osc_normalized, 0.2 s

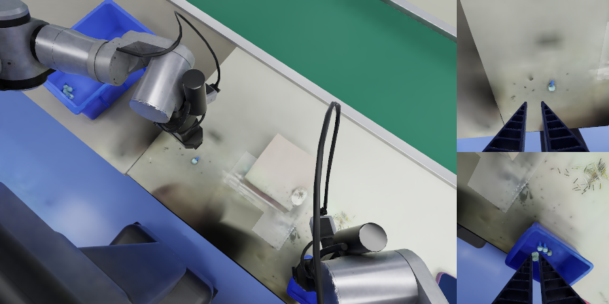R 256 -356 90, 0 0 -100, 66 -75 0, 11. L 317 67 75, 1 -1 -100, -9 -100 1, 23. Camera 196 -163 772, 23 17 -96, 61 -79 0

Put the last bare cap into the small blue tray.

[-0.037, -0.263, -0.029, 0.013, 0.001, -0.162, 1.00, -0.054, -0.148, -0.101, 0.003, -0.001, 0.000, 0.56]
